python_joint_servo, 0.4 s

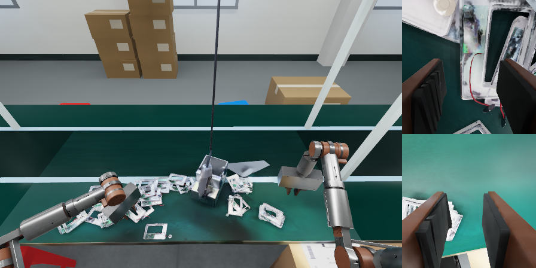R joints -72 86 111 -93 -5 107 0, 618 -398 128, 7 -8 -99, -18 -98 6, 23. L joints -102 -74 133 -94 -16 89 -112, 559 317 44, 9 2 -100, 84 -54 6, 37. Torso joints 581. Base. Camera 153 1 865, 75 0 -66, 0 -100 0
right.servo_j([-1.261, 1.499, 1.929, -1.628, -0.081, 1.863, 0.004])
right.gripper.move(0.023)
left.servo_j([-1.787, -1.294, 2.328, -1.634, -0.284, 1.546, -1.963])
left.gripper.move(0.037)
torso.move(0.581)
base.move(0.000, 0.000, 0.000)

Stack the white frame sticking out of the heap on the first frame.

left.servo_j([-1.798, -1.270, 2.330, -1.627, -0.307, 1.532, -1.923])
